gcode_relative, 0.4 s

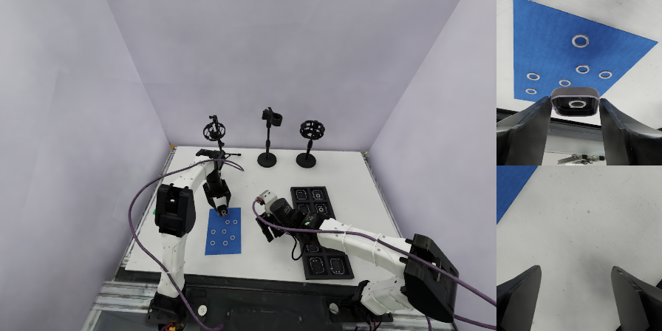R 256 -23 105, 52 43 -74, 63 -77 0, 63. L 362 180 75, -14 -4 -99, 37 -93 -1, 43. Camera -77 43 832, 66 2 -75, 0 -100 -3

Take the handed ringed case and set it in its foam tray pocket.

T1 G91 G1 X6.5 Y28.8 Z-4.8 A0.2 B-0.1 C1.9 S64.1
T2 G91 G1 X-28.8 Y-71.8 Z6.2 A0.1 B-0.1 C10.6 S0.5
